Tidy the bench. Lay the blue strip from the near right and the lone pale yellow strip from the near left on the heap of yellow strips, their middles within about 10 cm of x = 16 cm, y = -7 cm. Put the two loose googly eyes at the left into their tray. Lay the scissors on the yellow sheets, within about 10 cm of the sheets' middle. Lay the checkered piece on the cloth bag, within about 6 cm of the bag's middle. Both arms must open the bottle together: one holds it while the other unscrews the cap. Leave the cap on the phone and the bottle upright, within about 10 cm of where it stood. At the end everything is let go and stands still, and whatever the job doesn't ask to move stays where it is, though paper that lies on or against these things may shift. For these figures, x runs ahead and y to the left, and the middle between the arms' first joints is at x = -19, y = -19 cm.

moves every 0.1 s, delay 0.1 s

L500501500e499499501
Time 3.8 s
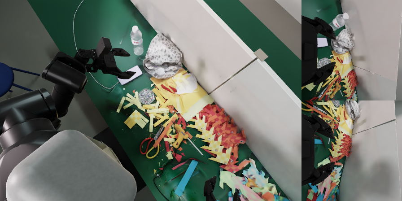C576 R579676211550558564578501438092e478667151 L484676343577558525532499405092e390666270

L500506500500501501500e494498503
L499512500501502503500e489495506
L499519499501502505500e484492509
L499524496500502506500e480489512
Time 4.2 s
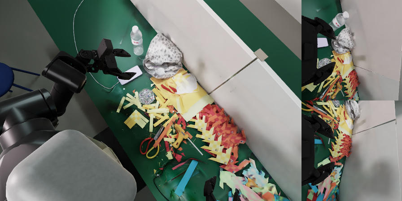C576 R579676211550558564578501438092e478667151 L484679343576560525530500405092e387665271

L497528494500503507500e477487514
L494532493500503508500e474484515
L492535491498502508500e473481517
L489536490497502508500e474479518
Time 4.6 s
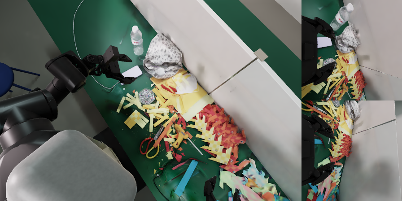C576 R579676211550558564578501438092e478667151 L483690340572566522527503404092e378659277

L485536490498501509500e475477519
L482537488497499509500e476475519
L479535487496498509500e479475519
L475534488496498510500e482475519
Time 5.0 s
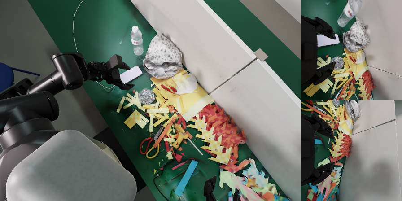C576 R579676211550558564578501438092e478667151 L478704336564574519527501404092e368650285

L474530489496497509500e485476518
L473527490496496509500e487478516
L474523492497497509500e491481515
L478518494498497507500e493485512
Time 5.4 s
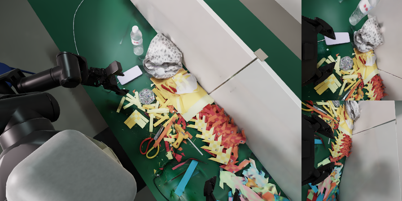C576 R579676211550558564578501438092e478667151 L468715331553583518532500405092e363641292

L483514496498498506500e495488509
L488509497499499504500e498493506
L495503500e499497502
L498502498
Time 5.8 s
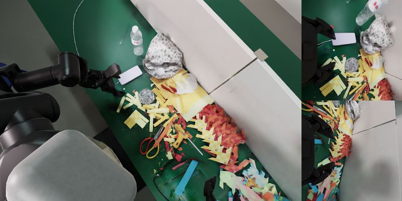C576 R579676211550558564578501438092e478667151 L463720330547586518535500406092e361637295

hold
hold
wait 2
L499502500498497502488
L499504500496494504488
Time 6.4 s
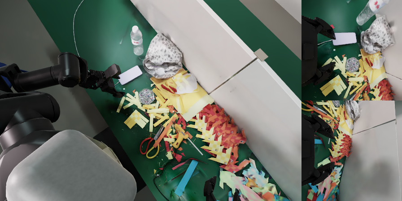C576 R579676211550558564578501438092e478667151 L462720329546587518536500407092e362638295

L501505502495490506477
L501507503494487508482
L504506503493486508476
L505506503492486508483e536526507
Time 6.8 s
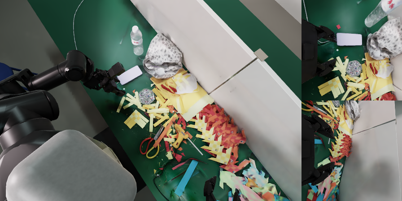C576 R579676211550558564578501438092e478667151 L460724329532593516550498413068e371649294

L506507503492486507477e525510518
L498511505493486510484
L499511501492486509477
L500510500492487509483e509490528
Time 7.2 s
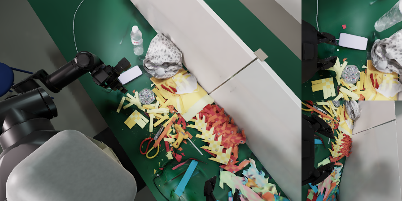C576 R579676211550558564578501438092e478667151 L460727330518598511567496426043e382655298

L498510500492487510479e506486531
L495511501493488511485
L498507500496493506491
L501505500498497502500e501490515
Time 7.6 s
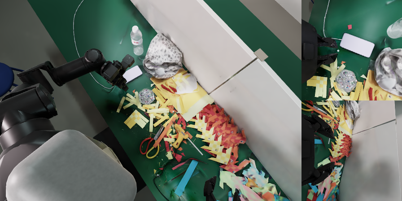C576 R579676211550558564578501438092e478667151 L460730330503600503580499440020e386652307

L500505500498498502500e498486518
L497506502499499503500
L499506500499498502500
L501505500e499491511
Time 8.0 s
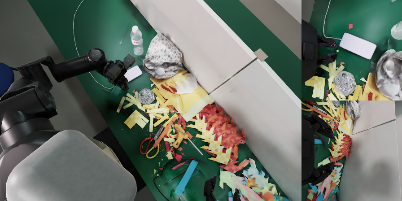C576 R579676211550558564578501438092e478667151 L459733330500600500582500443019e386649312

L501505500e498488513
L499503502
L500501500500501500481
L499501500500500500481
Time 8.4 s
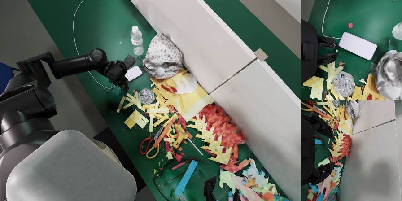C576 R579676211550558564578501438092e478667151 L460734330500600500582500443016e386647314

L499501499500500500489
L499501499500500500492
L499501499500500500492
L499501499500500500492
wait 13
L501496499
L502490498
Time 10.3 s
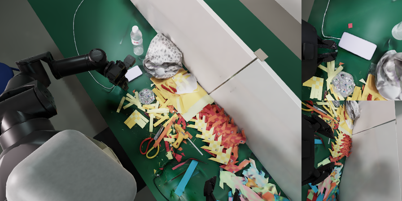C576 R579676211550558564578501438092e478667151 L460734330500600500582500443009e386646315

L511483497
L518481498500501500492e508487518
L527485495500502499492e515489521
L528490496501504500492
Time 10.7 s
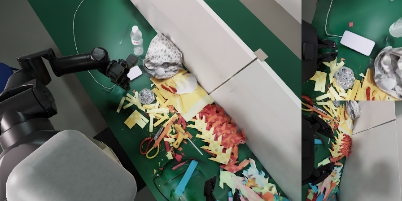C576 R579676211550558564578501438092e478667151 L464728328500600499582500443009e389645318

L531495492500504499492
L534496492
L533497492500502499492e527500511
L534497492500503499492e528496513
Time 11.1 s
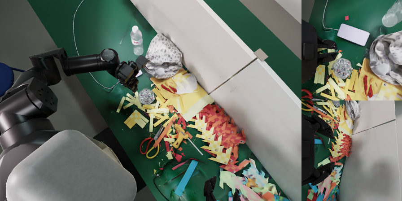C576 R579676211550558564578501438092e478667151 L476727325500600499580500440009e398647320

L530498496501504500492
L531500492
L527504493500502500492
L524507495e523496507
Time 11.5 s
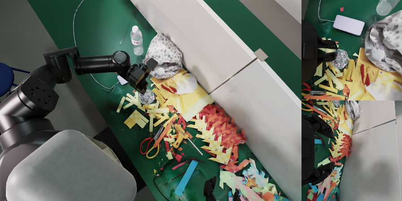C576 R579676211550558564578501438092e478667151 L488727322500600500578500437009e409648322

L516507497e515490511
L508505501
L503502501501500500514
L503499501500500499507
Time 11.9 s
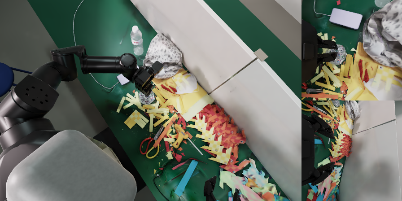C576 R579676211550558564578501438092e478667151 L493730320499600500577500436010e414647325

L499493500500500499505e497488510
L494488500e493483514
L484488500501503500500
L478491496501504500500
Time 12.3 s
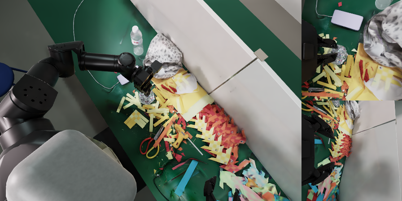C576 R579676211550558564578501438092e478667151 L491728320500600500577500436016e412643327

L483495497
L488498497500502499500
L488499498500503499500e490485508
L486499498e491484509
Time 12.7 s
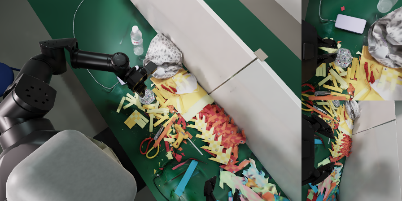C576 R579676211550558564578501438092e478667151 L484727318500600500574500433016e406640329

L489499500500502500500
L492499498
L495499499
L496499499500501500500
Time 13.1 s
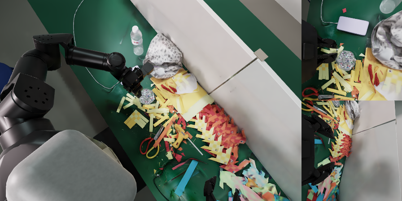C576 R579676211550558564578501438092e478667151 L479727318500600500573500432016e403636331

L496499500
L495499499500502500500
L495499499e497492504
L496499499e498491505
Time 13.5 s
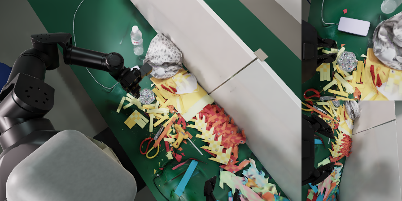C576 R579676211550558564578501438092e478667151 L477727317499600499572500430016e402635331

L499499501
hold
L502498501
L502498501
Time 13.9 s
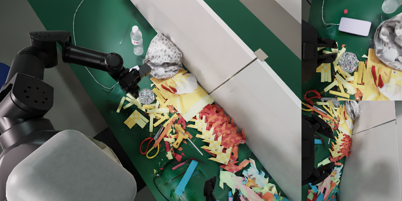C576 R579676211550558564578501438092e478667151 L476727317499600500572500430016e401633332

L502498501
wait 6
L500501500503501497500
L500502500505502494500
L497504498508503491500
L496505499510503489500
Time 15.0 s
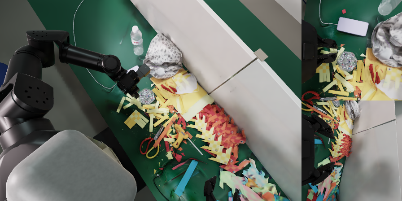C576 R579676211550558564578501438092e478667151 L478727318507600506570499429016e398631332

L494506495510504489500
L494506495511504488500
L493507494510504488500
L492508493510504489500
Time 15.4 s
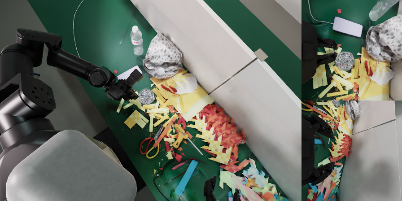C576 R579676211550558564578501438092e478667151 L478728319527594522566499425016e390628331

L493508494510504490500
L493509493509504490500
L493508495505502494500
L492508495503501497500
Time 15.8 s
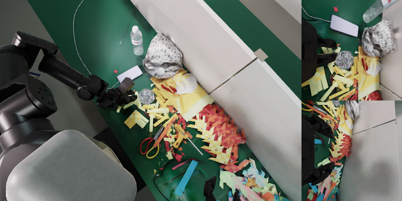C576 R579676211550558564578501438092e478667151 L478730319543584534562499422016e384628328

L498505499505501495500
L496506497502501497500
L496505496
L498501500
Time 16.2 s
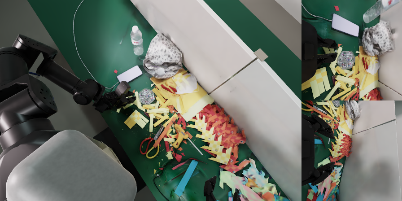C576 R579676211550558564578501438092e478667151 L477731318548580536561499421016e383629326

hold
hold
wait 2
L500504499
L500506499
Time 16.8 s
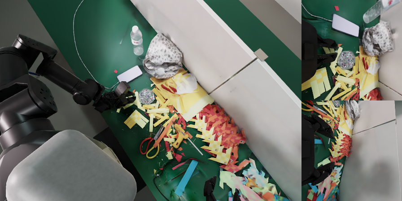C576 R579676211550558564578501438092e478667151 L477732318548580537561500421016e383629326

L500507498
L500507499
L499506500
L498505501
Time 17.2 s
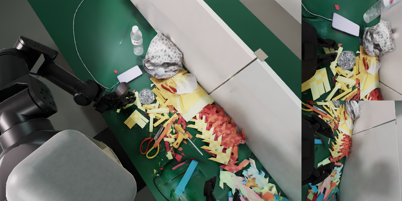C576 R579676211550558564578501438092e478667151 L477733318548579537561500421015e383631326

L497505503
L497505504
L495504505
L494504507
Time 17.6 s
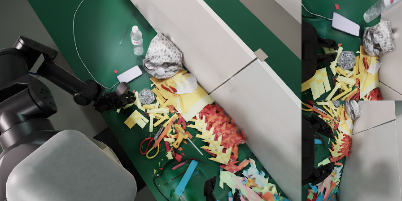C576 R579676211550558564578501438092e478667151 L477733318549579536561499420015e383630326

L493504509
L492504510
L492504510
L493504509502499502500
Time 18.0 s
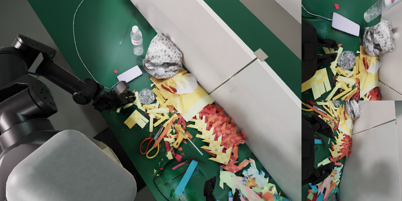C576 R579676211550558564578501438092e478667151 L476733319550579535560498420016e383629326

L495503506
L496503505
L496503504
L496503504
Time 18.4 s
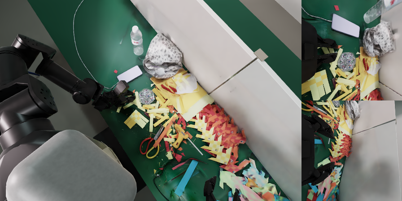C576 R579676211550558564578501438092e478667151 L476733320549579536560499420016e382629326

L496503504
L497502502
L498502501
L498502501
L498502500
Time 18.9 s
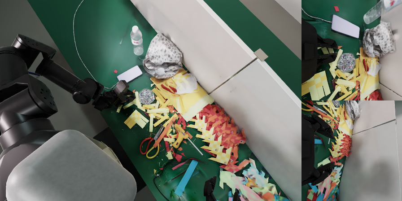C576 R579676211550558564578501438092e478667151 L475734321549579537561499421016e382629326

L498502500
L498502500
L498502499
L498502499
L498502499
L498502499
L498502499
L498502499
L498502499
L499499497
L500497496
L503497493
L506497491
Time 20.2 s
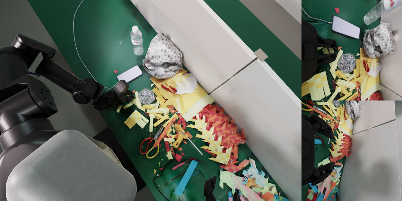C576 R579676211550558564578501438092e478667151 L475733321547580538561501421016e383629326

L507500491
L505503493
L502505496
L501506497
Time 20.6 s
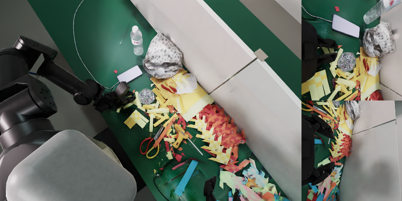C576 R579676211550558564578501438092e478667151 L476733320548579538561501421016e383630326

L500505498
L499505498
L498505500
L496505502
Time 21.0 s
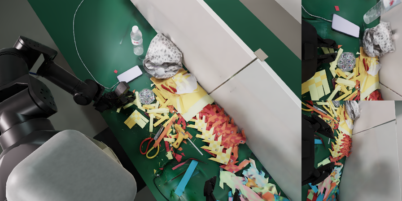C576 R579676211550558564578501438092e478667151 L476733320548579538561500421015e383630326

L495505503
L493505505
L492505506
L490505508
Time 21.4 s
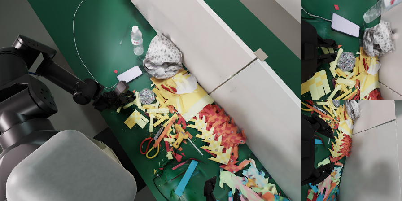C576 R579676211550558564578501438092e478667151 L476733320550579536560498420016e382629326

L491505507
L492505504
L492505502
L492505502
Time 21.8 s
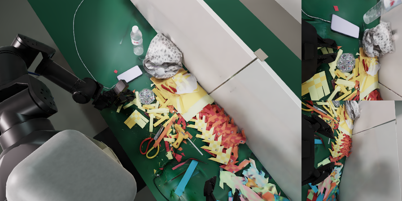C576 R579676211550558564578501438092e478667151 L476733321550579536560498420016e382629326

L493505502
L493505502
L493505502
L493505502
L493505502
L493505502
L493505501
L493505501
L493505501
L495501499
L497497497
L500497494
L504498492
L506498490
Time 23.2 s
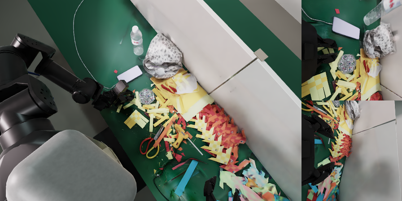C576 R579676211550558564578501438092e478667151 L474733321547580538561501421016e382628326

L506498490
L504500492
L504501496
L503502496
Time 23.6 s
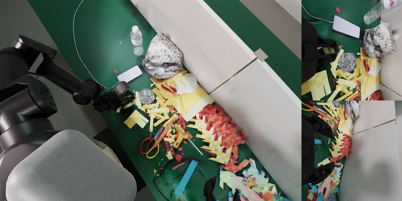C576 R579676211550558564578501438092e478667151 L475733320547580538561501421016e383630326

L502503496
L502503496
L501504495
L500504495
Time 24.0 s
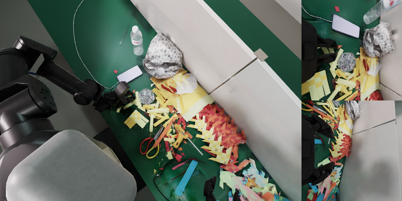C576 R579676211550558564578501438092e478667151 L476734320548579538561501421016e383630326

L499503495
L498503495
L498504495
L498504495
L498503495
L498503495
L498504495
L498504495
L498503495
L498503495
L498504495
L498504495
L498499498
L497495500
L497492499
